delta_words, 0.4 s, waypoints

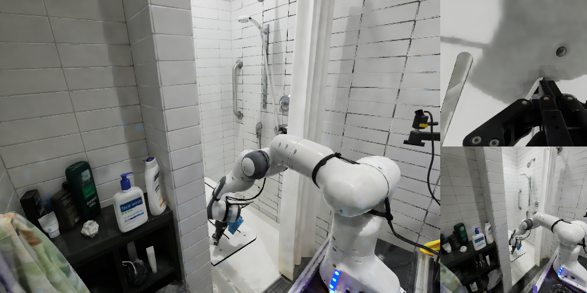R -64 932 967, -26 96 -6, -45 -18 -87, 5. Camera 639, -2 34 94, 100 4 0

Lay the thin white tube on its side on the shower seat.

R left 2 down 4 away 5 tipaway 1 tipright 1 close 5
